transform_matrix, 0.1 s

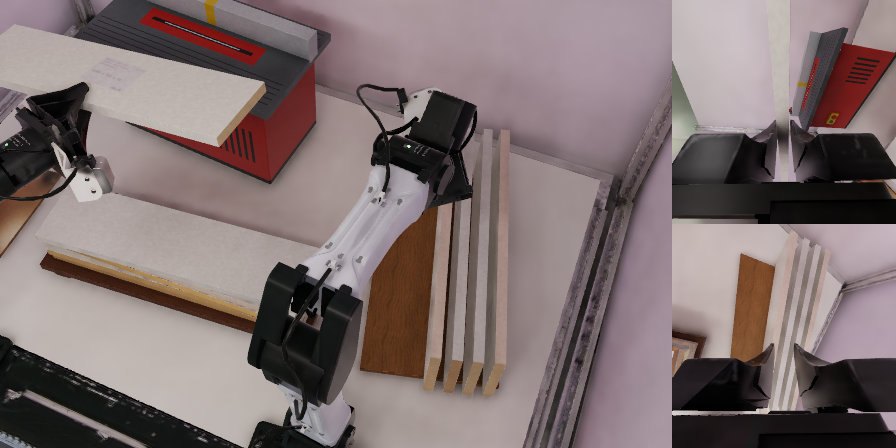R 374 -379 216, 67 -1 -74, 35 -87 33, 26. L 252 94 367, 91 -43 -1, -8 -14 -99, 15. Camera -309 -439 1073, 55 18 -82, 31 -95 0
right matrix: 0.653 0.351 0.671 0.374 0.484 -0.875 -0.013 -0.379 0.583 0.334 -0.741 0.216; gripper: 0.026
left matrix: -0.418 -0.080 0.905 0.252 -0.895 -0.138 -0.425 0.094 0.159 -0.987 -0.014 0.367; gripper: 0.015

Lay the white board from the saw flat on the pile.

right matrix: 0.762 0.307 0.571 0.368 0.369 -0.929 0.007 -0.384 0.532 0.205 -0.821 0.200; gripper: 0.025
left matrix: -0.281 -0.192 0.940 0.230 -0.937 -0.157 -0.312 0.073 0.208 -0.969 -0.136 0.334; gripper: 0.000
